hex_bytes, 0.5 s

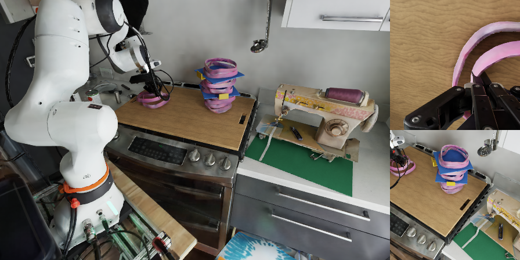R -228 536 1083, 27 96 4, -92 24 30, 5. Camera 646, -1 59 81, 100 2 0

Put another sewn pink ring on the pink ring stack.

79F6AC59680C81E906FFE
